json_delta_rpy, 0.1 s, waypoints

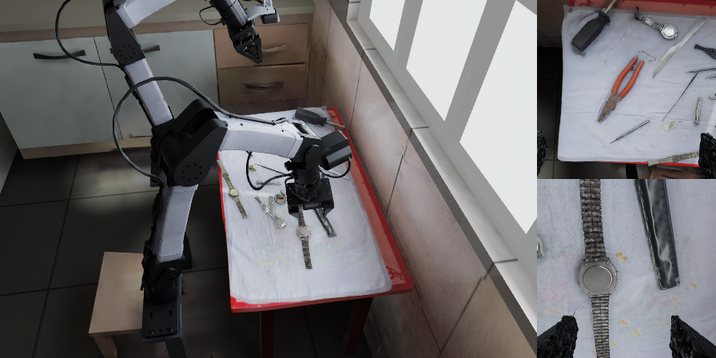R 362 -102 77, 16 6 -99, 98 -10 15, 58. L 280 277 313, 48 0 -88, 2 -100 1, 94. Camera 149 -784 884, 11 71 -70, 99 -15 1

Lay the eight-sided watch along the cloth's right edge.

{"right": {"position": {"x": -2.2, "y": 0.0, "z": -5.9}, "rotation": {"roll": -1.2, "pitch": 1.3, "yaw": 0.9}, "grip": 0.61}}
